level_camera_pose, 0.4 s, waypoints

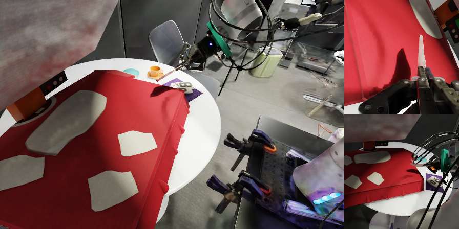R 55 329 618, -78 50 -37, -62 -61 48, 1. Camera 526, 7 69 72, 100 -10 0
R514582404422550463438439548001

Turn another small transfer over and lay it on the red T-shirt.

R498581407423546457455508589000
